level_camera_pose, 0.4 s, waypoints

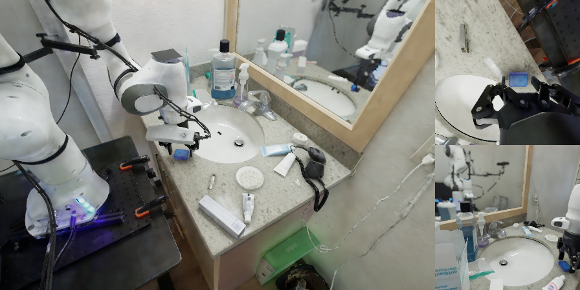R -122 556 522, 0 100 0, -99 0 12, 73. Camera 572, 1 70 71, 100 -2 0
R470639380500600500401500512073

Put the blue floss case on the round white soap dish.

R470639380500600500401500511033
